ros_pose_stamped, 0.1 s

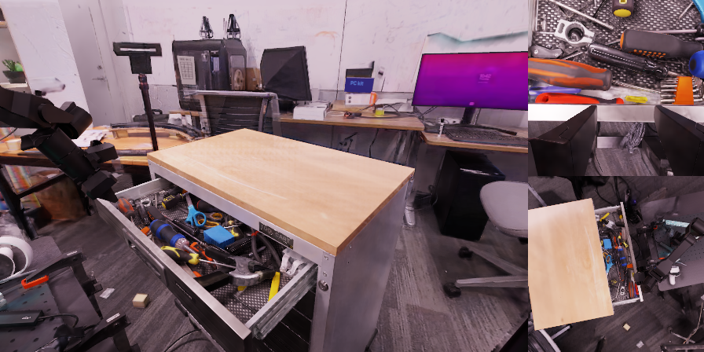R 264 216 -20, 43 6 -90, 14 -99 1, 42. Camera 198 -474 292, 58 70 -41, 77 -64 -1
pose: {position: {x: 0.2639, y: 0.2164, z: -0.0204}, orientation: {x: -0.973, y: -0.070, z: -0.220, w: 0.013}}
gripper: {position: 0.0422}

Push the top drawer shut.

pose: {position: {x: 0.2289, y: 0.2103, z: -0.0374}, orientation: {x: -0.977, y: -0.071, z: -0.202, w: 0.011}}
gripper: {position: 0.0432}
